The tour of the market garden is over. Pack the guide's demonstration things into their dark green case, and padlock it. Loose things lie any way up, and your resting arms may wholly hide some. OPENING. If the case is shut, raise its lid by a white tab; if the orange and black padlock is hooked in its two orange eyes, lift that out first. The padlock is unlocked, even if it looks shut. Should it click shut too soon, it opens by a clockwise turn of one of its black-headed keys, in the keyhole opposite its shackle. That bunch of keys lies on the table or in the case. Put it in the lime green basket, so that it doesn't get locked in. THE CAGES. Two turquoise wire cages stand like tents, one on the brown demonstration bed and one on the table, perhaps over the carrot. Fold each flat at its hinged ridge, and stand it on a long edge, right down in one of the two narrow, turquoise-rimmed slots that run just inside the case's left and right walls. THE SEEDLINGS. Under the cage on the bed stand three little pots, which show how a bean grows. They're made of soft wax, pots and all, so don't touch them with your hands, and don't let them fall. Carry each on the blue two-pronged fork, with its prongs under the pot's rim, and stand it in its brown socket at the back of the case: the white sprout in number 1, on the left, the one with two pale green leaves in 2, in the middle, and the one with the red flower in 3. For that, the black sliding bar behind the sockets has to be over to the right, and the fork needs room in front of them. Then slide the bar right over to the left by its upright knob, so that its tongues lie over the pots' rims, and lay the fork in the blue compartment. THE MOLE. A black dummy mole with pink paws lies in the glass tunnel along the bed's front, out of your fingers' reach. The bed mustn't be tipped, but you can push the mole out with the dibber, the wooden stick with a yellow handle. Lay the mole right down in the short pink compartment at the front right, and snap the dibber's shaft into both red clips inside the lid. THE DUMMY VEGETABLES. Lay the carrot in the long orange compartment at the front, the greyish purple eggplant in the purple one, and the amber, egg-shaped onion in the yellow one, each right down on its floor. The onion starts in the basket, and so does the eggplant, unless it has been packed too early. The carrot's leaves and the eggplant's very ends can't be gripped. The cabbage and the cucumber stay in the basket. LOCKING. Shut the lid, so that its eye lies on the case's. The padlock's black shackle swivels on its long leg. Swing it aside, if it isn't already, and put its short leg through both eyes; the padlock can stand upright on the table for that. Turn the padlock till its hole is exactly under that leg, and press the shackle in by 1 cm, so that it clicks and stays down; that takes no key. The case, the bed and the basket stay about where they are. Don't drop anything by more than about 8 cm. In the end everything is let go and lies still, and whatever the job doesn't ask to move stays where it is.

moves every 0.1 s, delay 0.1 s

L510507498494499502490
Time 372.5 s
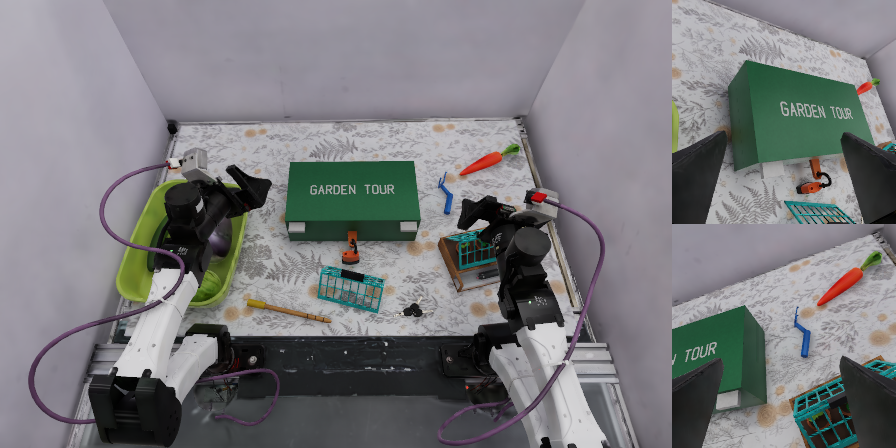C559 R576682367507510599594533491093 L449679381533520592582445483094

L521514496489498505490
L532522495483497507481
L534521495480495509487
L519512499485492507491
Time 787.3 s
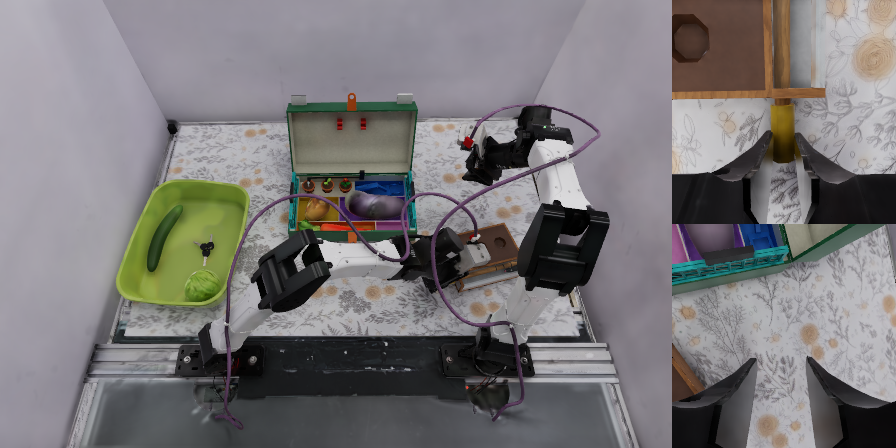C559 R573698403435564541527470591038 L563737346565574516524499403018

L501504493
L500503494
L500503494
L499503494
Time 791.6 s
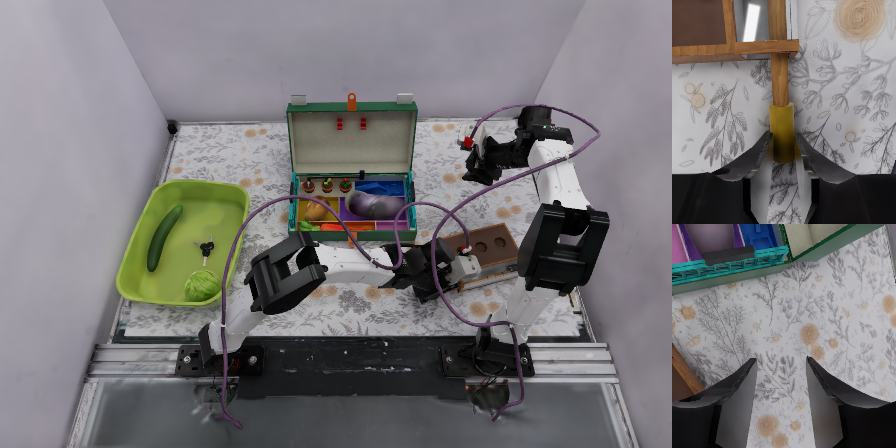C559 R573698403435564541527470591038 L558741340563577511520497402018

L485492504502497504490
L487492504502497503490
L487492504502497503490
L489492504502497505490
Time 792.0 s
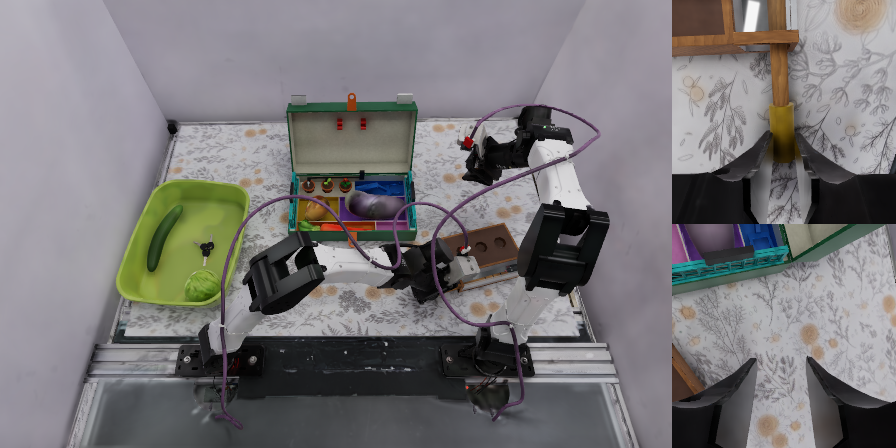C559 R573698403435564541527470591038 L556741339563577510521497402018

L490492504501497508490
L491492505501497507490
L494492506502497505490
L496495506503497503490
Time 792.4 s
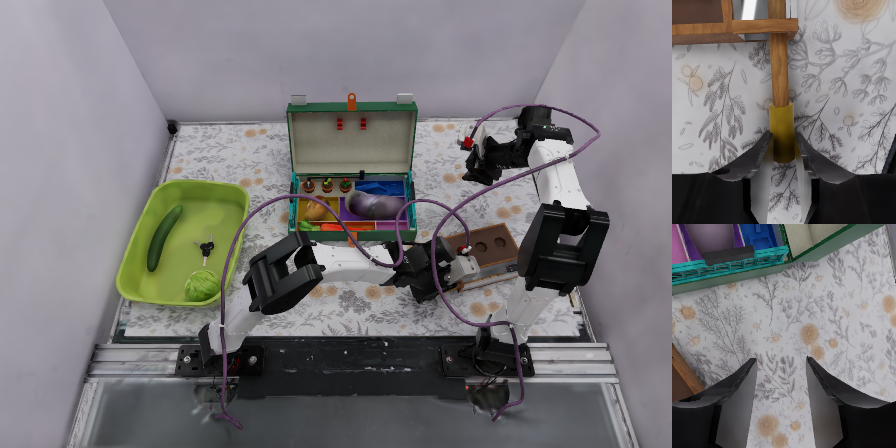C559 R573698403435564541527470591038 L555740339559580509521496402018

L497496507503498502490
L498496507504498501490
L500495507504498500490
L500496507504498500490
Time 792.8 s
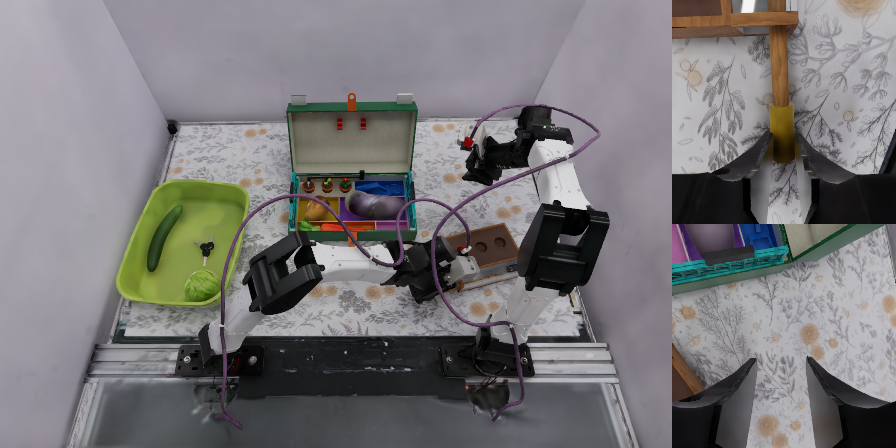C559 R573698403435564541527470591038 L554740339557582509521496402018

L501495507503498500490
L501495507503498499490
L502495507503498499490
L502496507502498498490
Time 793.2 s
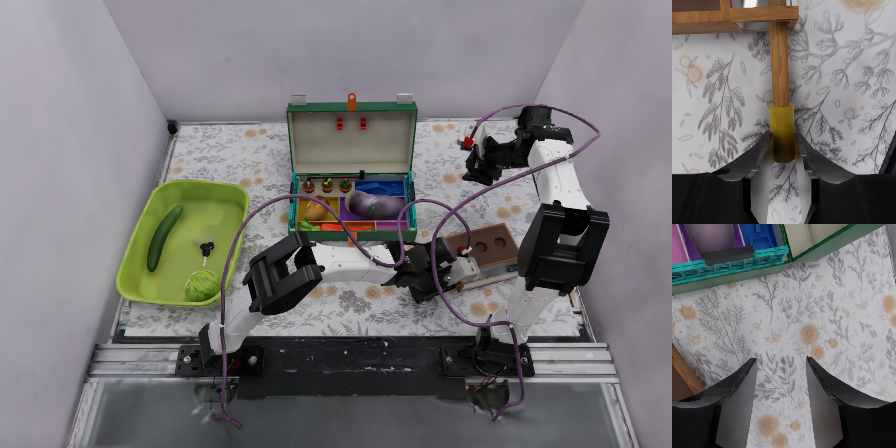C559 R573698403435564541527470591038 L553740338555583510522497402018

L502496507502498498490
L502496507502498498490
L502496507502498498490
L502498507501498500490
L502500506501498501490
L503501507
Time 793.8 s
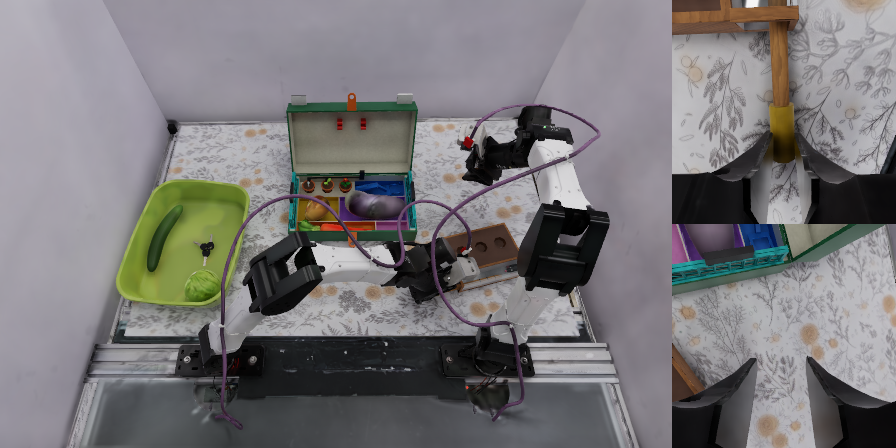C559 R573698403435564541527470591038 L553740339555583511521498402018

L505502507
L506504507500498502490
L508504508
L509504507
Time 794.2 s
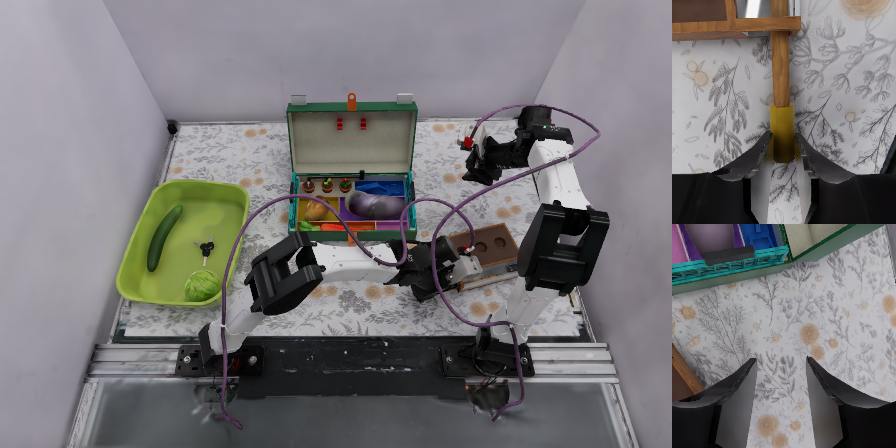C559 R573698403435564541527470591038 L554739339555583511522499402017

L508504507
L507504506
L508504506499498502490
L508504506499498502490
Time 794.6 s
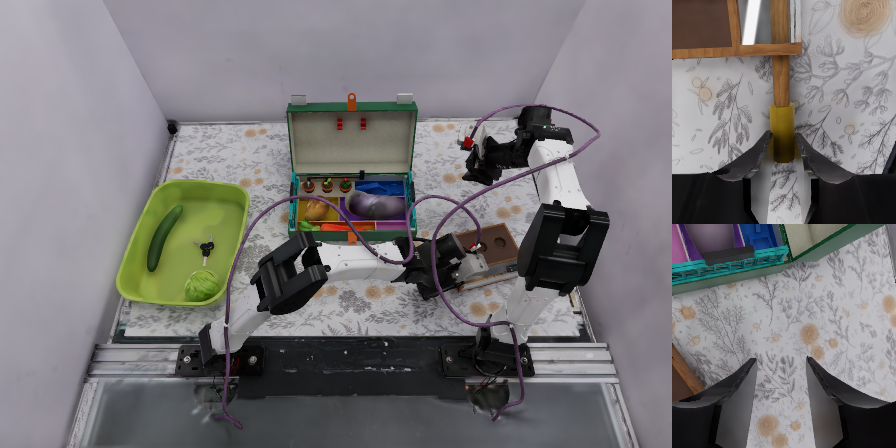C559 R573698403435564541527470591038 L557738340554583511521499402017

L508504507499498503490
L507505506499498503490
L507505506499498503490
L510506506
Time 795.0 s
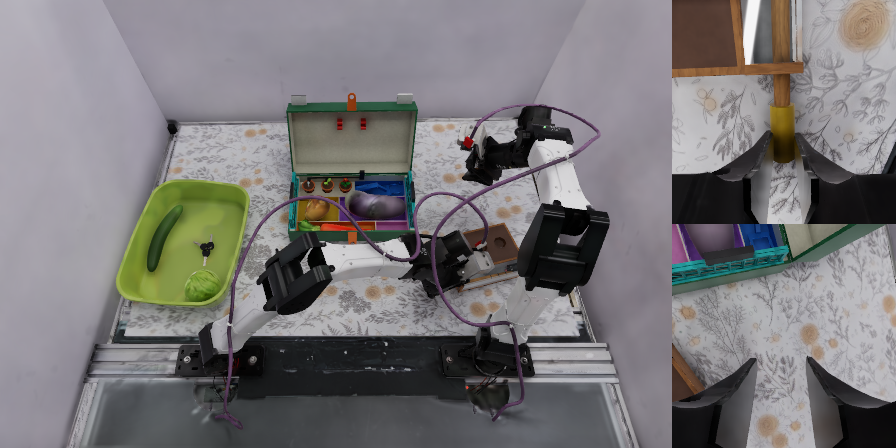C559 R573698403435564541527470591038 L560737341552585511522499402017

L512507506
L511506505
L513506506
L515505506
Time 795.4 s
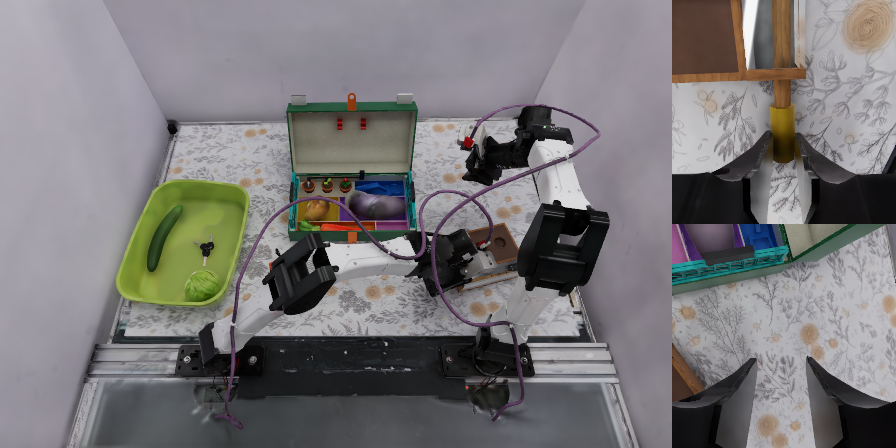C559 R573698403435564541527470591038 L560738341549587510522499402018

L516504507501499497490
L517504507501499497490
L516503506501498496490
L511503505500498497490
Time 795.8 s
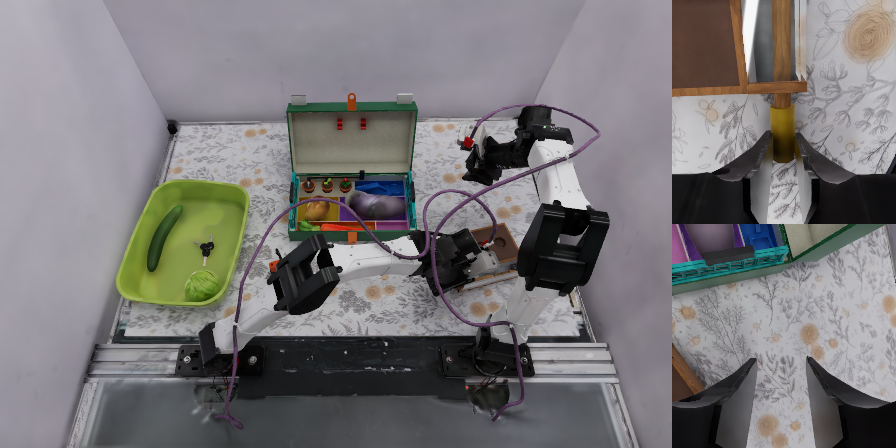C559 R573698403435564541527470591038 L562738342548587510522499402018

L510502505500498497490
L510502504500498497490
L509502504500498497490
L507503503500498497490
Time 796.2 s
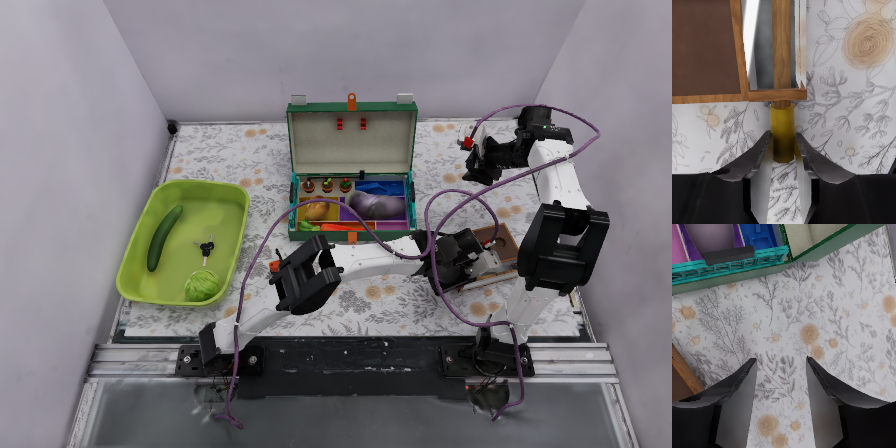C559 R573698403435564541527470591038 L563738342549587510521499402018

L506503503500498497490
L505502503
L502502502
L500502502
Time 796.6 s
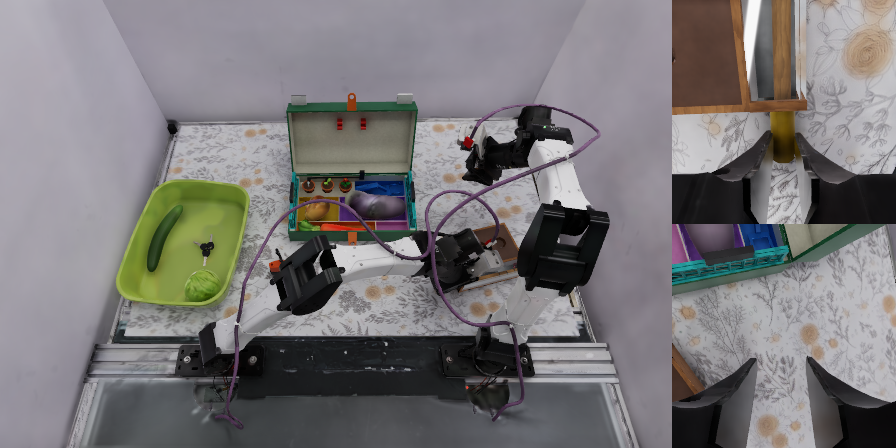C559 R573698403435564541527470591038 L565738343551585511522500402018

L498502501
L497503501
L496503500
L496503500
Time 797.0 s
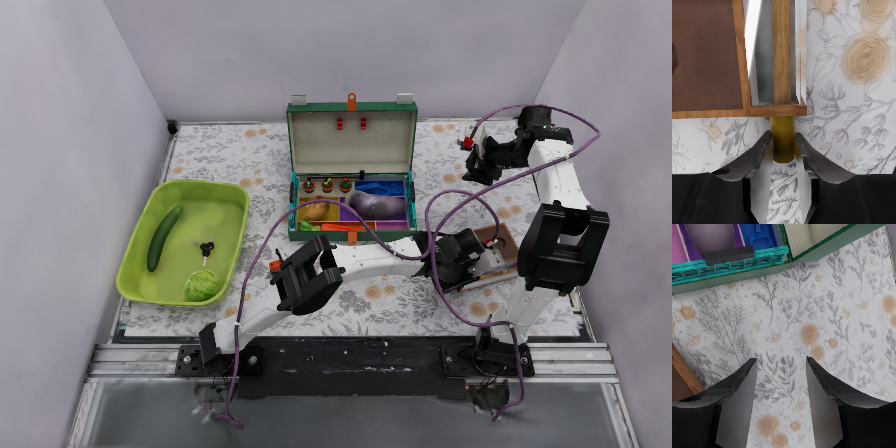C559 R573698403435564541527470591038 L566738343552585511522499403018

L496503501
L496503501
L496503500
L497502500
L497502500
L498500500
L498500500
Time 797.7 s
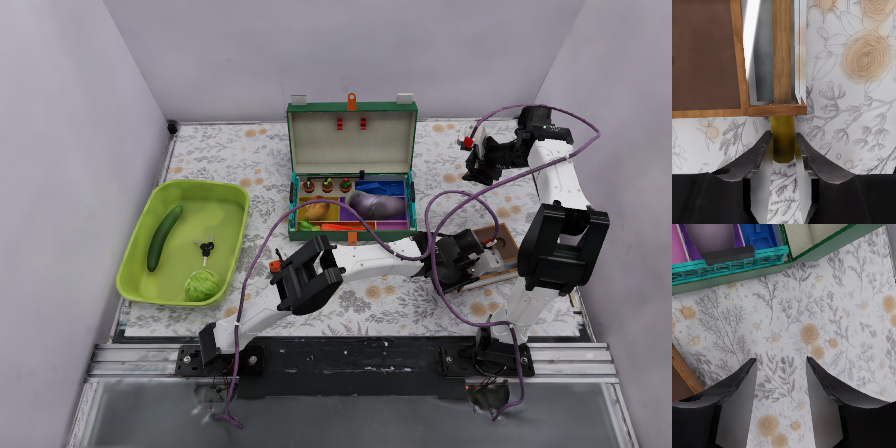C559 R573698403435564541527470591038 L565739343552585511523499403018

L497499500500500502490
L495499500500499503490
L492498500
L489497500
L487496501500500500490
L486493500
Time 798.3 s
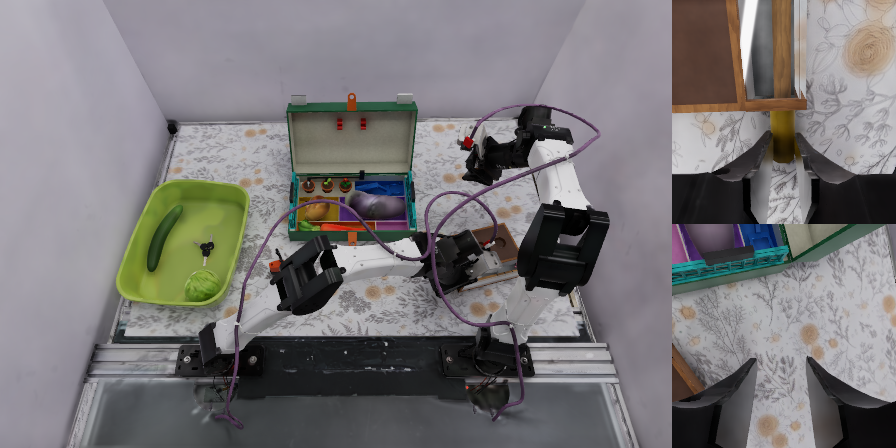C559 R573698403435564541527470591038 L564740342550586510523498403018

L486490500
L485490501501500499490
L488489502
L490489503
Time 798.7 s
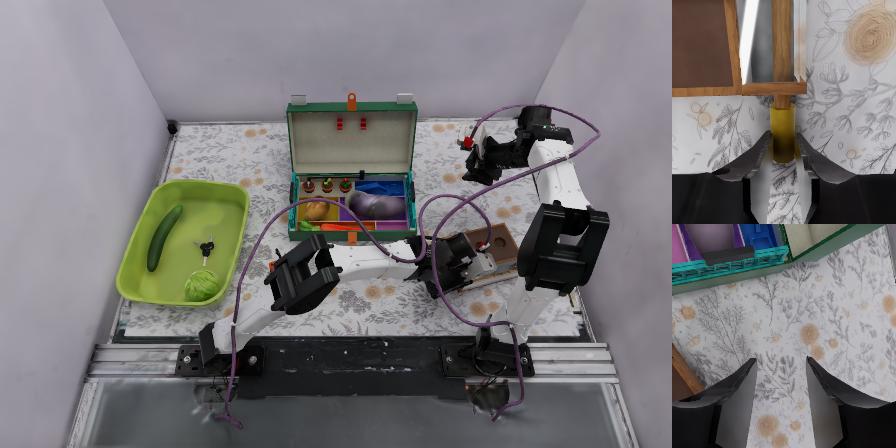C559 R573698403435564541527470591038 L561741341552585511523498403018

L493488504
L496487504
L498487505
L499486506
L502486506
L505486507
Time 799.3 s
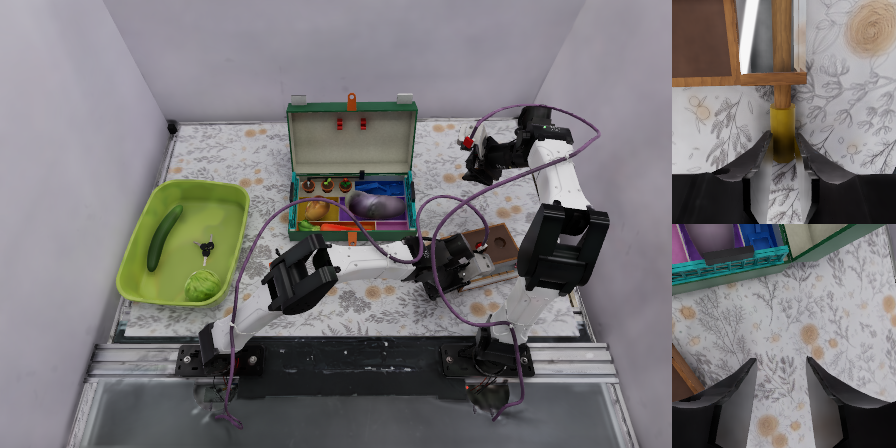C559 R573698403435564541527470591038 L560741341551585511523498403018

L509486507
L513488509
L512493508
L511495508
